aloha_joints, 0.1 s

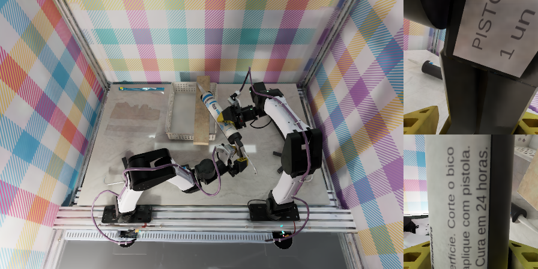R joints 11 100 83 -65 -70 0, 303 -89 246, -12 93 -33, 19 -31 -93, 49. L joints -72 117 47 73 -15 -15, 204 -171 163, 55 -84 3, -81 -52 29, 52. Camera -189 -9 980, 51 0 -86, -1 -100 -1
[-1.250, 2.047, 0.812, 1.277, -0.254, -0.267, 0.52, 0.191, 1.741, 1.455, -1.143, -1.226, -0.001, 0.49]

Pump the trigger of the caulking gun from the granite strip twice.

[-1.247, 2.039, 0.809, 1.270, -0.253, -0.255, 0.38, 0.192, 1.744, 1.458, -1.147, -1.237, 0.002, 0.07]
